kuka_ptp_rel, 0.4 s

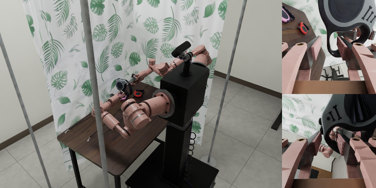R joints -29 124 -14 76 34 -120 157, 404 -23 307, -4 100 9, 34 10 -94, 31. L joints -112 -114 78 -92 -64 84 3, 423 15 235, 6 -99 -9, -38 -10 92, 34. Camera -590 1210 1295, 48 -67 -56, -81 -58 0

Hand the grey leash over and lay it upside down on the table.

R: GRIP(0.0)
L: PTP_REL {A1 0.10, A2 0.11, A3 1.73, A4 0.58, A5 -0.02, A6 -1.78, A7 -0.28}
L: GRIP(34.0)
